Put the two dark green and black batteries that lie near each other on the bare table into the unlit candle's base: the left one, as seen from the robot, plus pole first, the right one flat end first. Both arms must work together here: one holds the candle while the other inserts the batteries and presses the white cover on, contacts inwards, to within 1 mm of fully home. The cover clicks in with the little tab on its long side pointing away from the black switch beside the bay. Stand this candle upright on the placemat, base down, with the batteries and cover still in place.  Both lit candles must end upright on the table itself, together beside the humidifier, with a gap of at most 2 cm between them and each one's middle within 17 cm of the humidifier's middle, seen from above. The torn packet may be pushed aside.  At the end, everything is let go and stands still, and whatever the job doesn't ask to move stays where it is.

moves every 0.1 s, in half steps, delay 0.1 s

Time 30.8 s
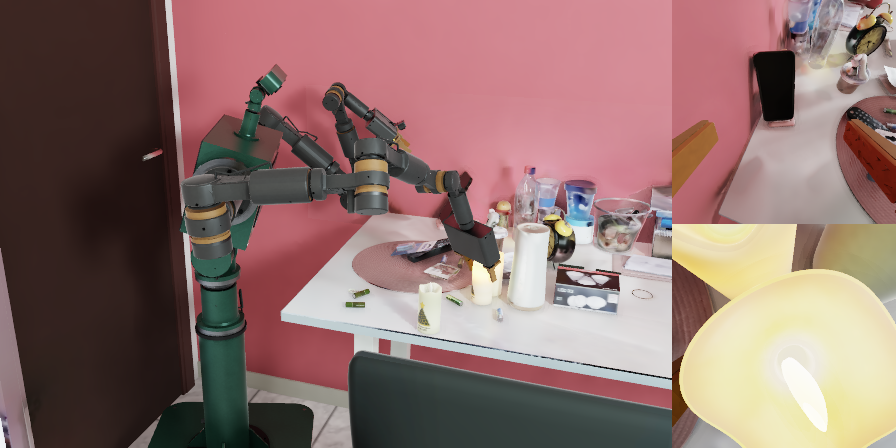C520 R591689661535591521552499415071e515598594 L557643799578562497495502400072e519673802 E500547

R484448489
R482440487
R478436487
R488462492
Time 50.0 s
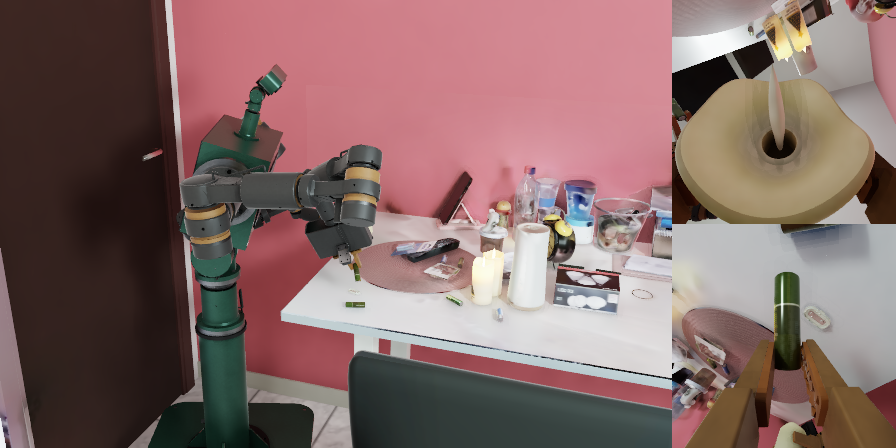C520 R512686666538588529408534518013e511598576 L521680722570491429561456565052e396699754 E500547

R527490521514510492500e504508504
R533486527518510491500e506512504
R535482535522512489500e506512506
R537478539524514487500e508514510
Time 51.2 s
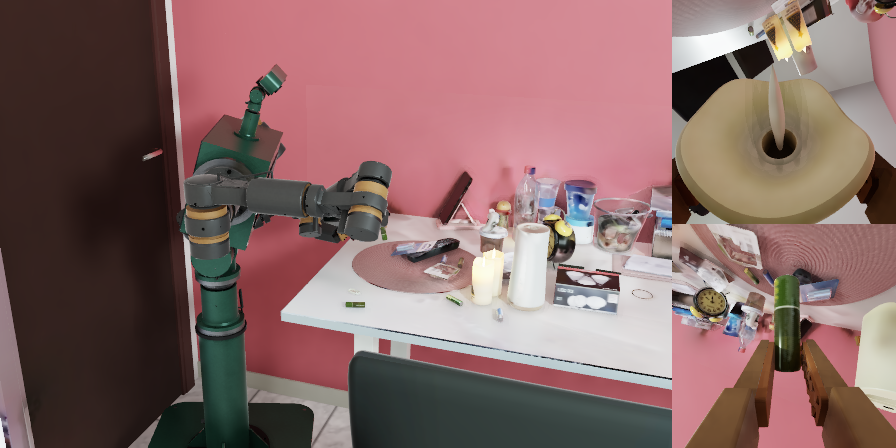C520 R529666693563543565423524559013e516608581 L521680722570491429561456565052e396699754 E500547

R481460541540492501500e506522508
R475464537538492501500e508520510
R471468533534490503500e506520512
R467472527530486505500e506518506
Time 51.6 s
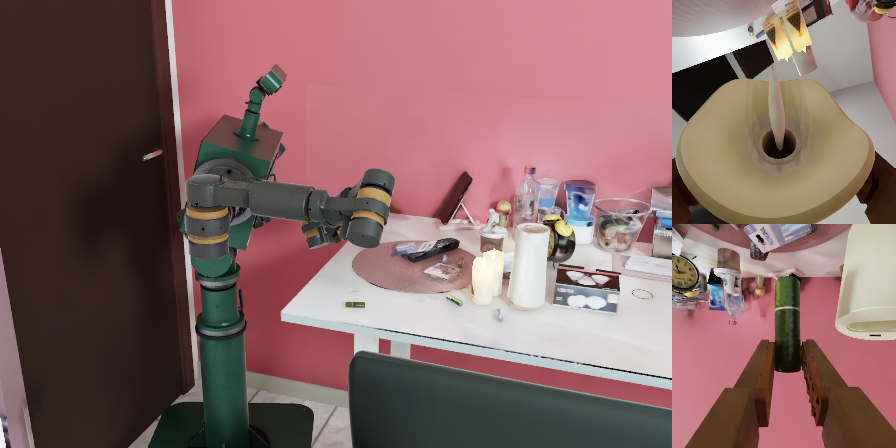C520 R524657702558521579419505558013e517612582 L521680722570491429561456565052e396699754 E500547

R465474523528486505500e504516506
R467480517524488503500e504516508
R468484513520488503500e504514506
R474488511516490505500e502510504
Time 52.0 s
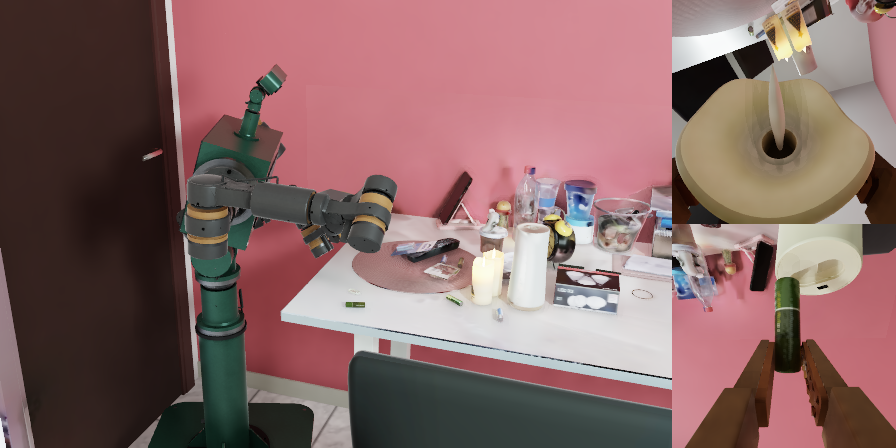C520 R516652706548505587413491548013e518615584 L521680722570491429561456565052e396699754 E500547

R480490507510492504500e502508504
R490496504506496502500e500504500
R498500502e502502502
hold
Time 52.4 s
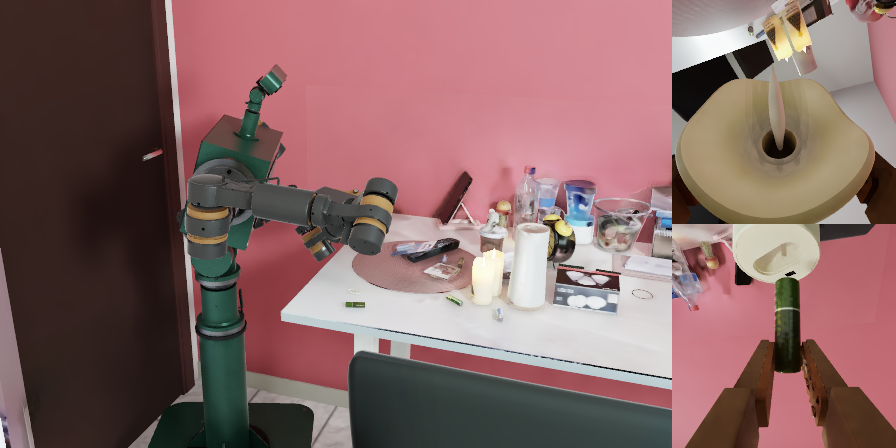C520 R513650708544500590411486543013e519617584 L521680722570491429561456565052e396699754 E500547

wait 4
R500502502
R500504504498500500500
R500504504
R500502504
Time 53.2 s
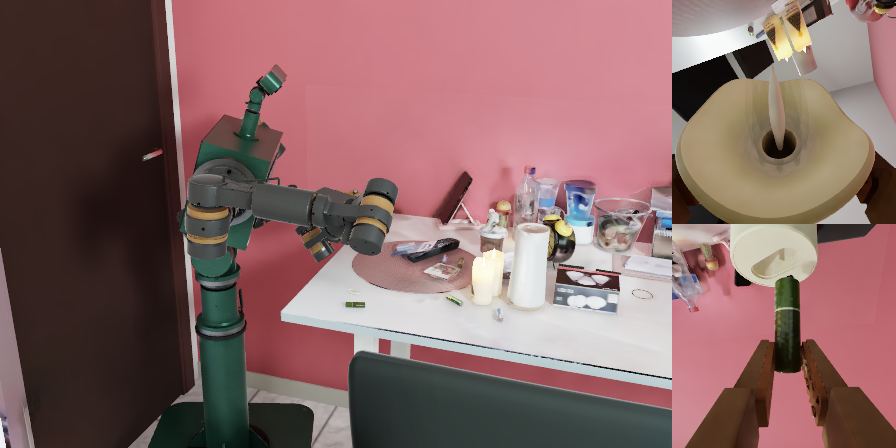C520 R512651708544501590411485543013e519617585 L521680722570491429561456565052e396699754 E500547

R500504504
R500504504498500498500
R502504504
R502502504
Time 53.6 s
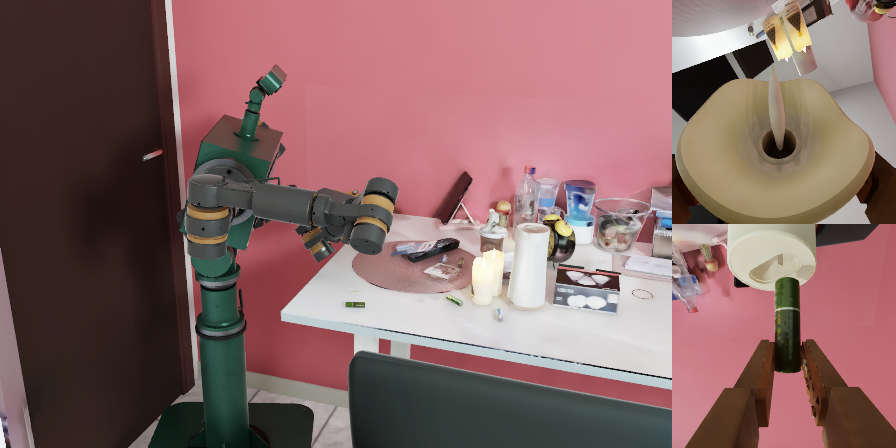C520 R513652709544501590411486543013e519617586 L521680722570491429561456565052e396699754 E500547

R500502502
R500504502498502500500
R500504504
R500504504
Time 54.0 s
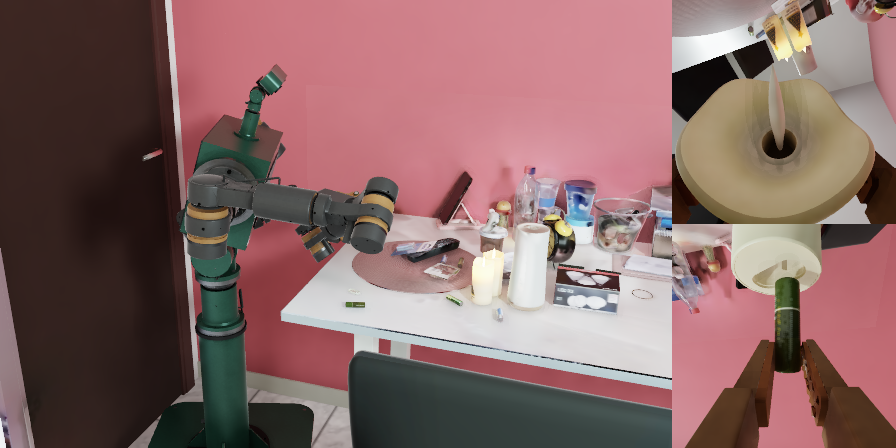C520 R513652709545502590411487544013e520617587 L521680722570491429561456565052e396699754 E500547

R500502502
R500502502
R500504504
R500504504
R500506502
